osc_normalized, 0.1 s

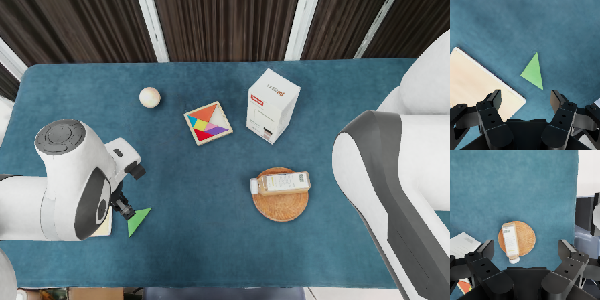R 330 -257 319, 0 -2 -100, -100 3 0, 85. L 303 256 139, -4 6 -100, -69 -73 -2, 66. Camera 118 -16 871, 41 2 -91, 3 -100 -2

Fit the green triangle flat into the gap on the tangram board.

[0.000, 0.000, 0.000, 0.000, 0.000, 0.000, -1.00, -0.004, 0.000, -0.053, 0.003, 0.000, 0.039, -0.56]
